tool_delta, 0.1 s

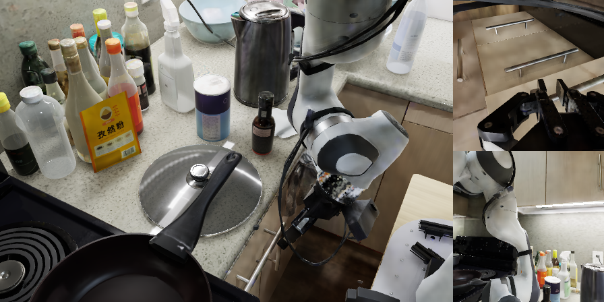R 129 760 539, -50 86 -12, -48 -39 -79, 22. Camera 669, 0 68 74, 100 0 0

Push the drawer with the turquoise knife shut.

R473499516499492498500
